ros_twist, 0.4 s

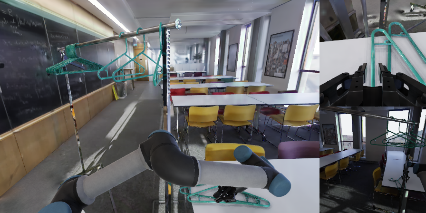R 655 -200 48, -51 49 -70, 71 70 -3, 22. Camera 37 -504 723, 61 74 -28, 77 -64 -3

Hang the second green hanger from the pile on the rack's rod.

twist: {linear: {x: 0.000, y: 0.000, z: -0.028}, angular: {x: 0.00, y: 0.00, z: 0.00}}
gripper: {position: 0.023}
